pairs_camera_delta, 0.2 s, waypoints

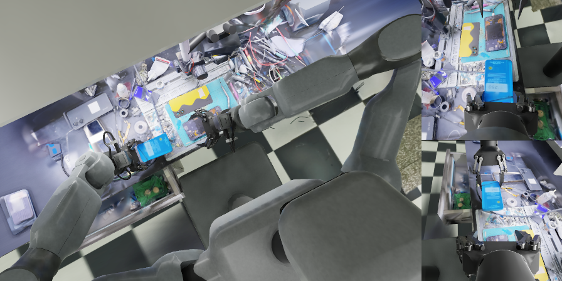R -60 -29 1023, -60 16 78, -32 -95 -5, 89. L -229 39 1063, 30 -17 94, 40 91 3, 66. Camera 1144, 0 -13 -99

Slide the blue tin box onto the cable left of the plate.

R: position x=+38 y=-23 z=-23 rotation rx=+0.1 ry=+0.0 rz=+0.1 grip=+1 | L: position x=-58 y=+30 z=-3 rotation rx=-0.2 ry=+1.2 rz=-13.0 grip=-21
